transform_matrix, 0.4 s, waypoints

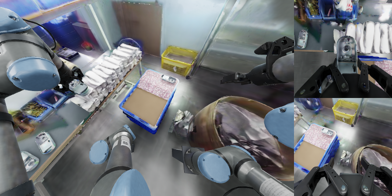R 371 -368 418, 47 0 -88, -1 -100 0, 87. L 311 449 413, 11 29 -95, 93 -38 -1, 66. Camera 66 -1 761, 49 11 -87, 10 -99 -7
right matrix: 0.882 -0.007 0.471 0.371 -0.008 -1.000 0.001 -0.368 0.471 -0.005 -0.882 0.418; gripper: 0.087
left matrix: 0.360 0.926 0.110 0.311 0.881 -0.376 0.288 0.449 0.308 -0.007 -0.951 0.413; gripper: 0.066

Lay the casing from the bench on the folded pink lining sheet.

right matrix: 0.882 -0.008 0.472 0.371 -0.010 -1.000 0.000 -0.368 0.472 -0.005 -0.882 0.418
left matrix: 0.361 0.926 0.111 0.350 0.880 -0.377 0.289 0.390 0.309 -0.006 -0.951 0.459; gripper: 0.054
